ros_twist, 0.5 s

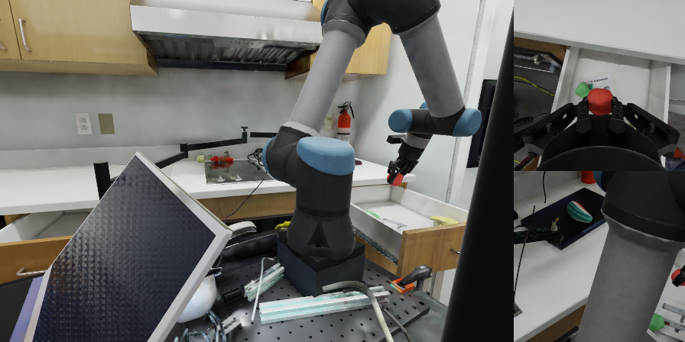R 194 -555 240, 35 -2 -94, -5 -100 0, 37. Camera -387 362 503, 86 -45 -24, -46 -89 0

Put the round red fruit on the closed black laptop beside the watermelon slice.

twist: {linear: {x: 0.249, y: -0.103, z: 0.074}, angular: {x: 0.01, y: -0.02, z: -0.15}}
gripper: {position: 0.000}
